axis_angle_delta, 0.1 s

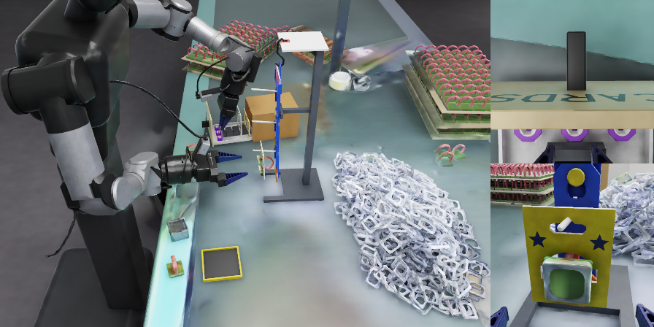R 390 7 113, 98 21 -1, 21 -98 2, 84. L 316 318 49, -33 -6 -94, -19 98 0, 26. Camera 384 -1032 962, 1 78 -63, 100 -2 -1

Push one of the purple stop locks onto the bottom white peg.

right position: 0.0 0.0 0.0; gripper: 8.4
left position: -0.3 0.0 -0.8; rotation: 0.96 -0.21 0.19 0.1; gripper: 2.5
